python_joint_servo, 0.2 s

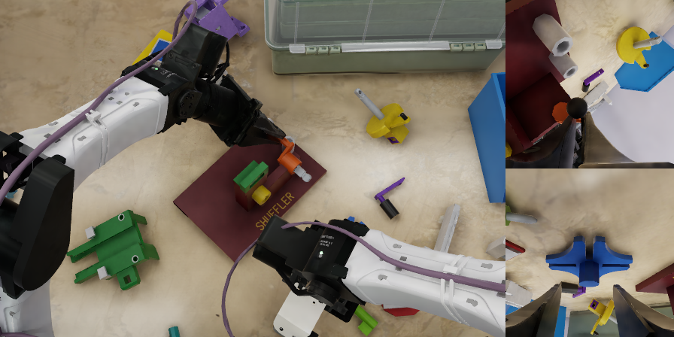R joints 59 92 50 -47 16 -89, 193 -126 45, 22 -14 -97, 52 85 0, 56. L joints -28 118 84 -25 31 -75, 363 -22 95, 13 -65 -75, 57 -57 59, 10. Camera 1 1 849, 38 1 -93, 0 -100 -1
right.servo_j([1.022, 1.611, 0.872, -0.820, 0.272, -1.555])
right.gripper.move(0.056)
left.servo_j([-0.496, 2.061, 1.470, -0.438, 0.534, -1.308])
left.gripper.move(0.010)

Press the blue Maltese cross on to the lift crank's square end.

right.servo_j([1.001, 1.642, 0.855, -0.753, 0.273, -1.560])
left.gripper.move(0.000)
